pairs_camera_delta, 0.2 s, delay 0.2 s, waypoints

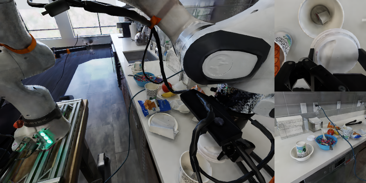R 221 161 354, 2 83 55, -19 -54 82, 77. Camera 496, -3 -83 -55

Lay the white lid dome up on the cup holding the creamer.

position x=-22 y=+0 z=-13 rotation rx=+0.4 ry=-1.0 rz=-1.3 grip=-38
